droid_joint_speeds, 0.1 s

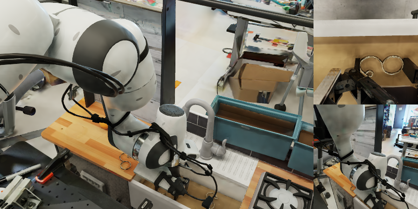R joints -1 70 -3 -98 3 164 -9, 546 -44 27, -8 -3 -100, -9 100 -3, 70. Camera 80 -349 882, 61 45 -65, 60 -80 0

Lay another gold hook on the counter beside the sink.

[0.02, -0.53, -0.02, -0.45, -0.01, -0.09, -0.02, 0.67]
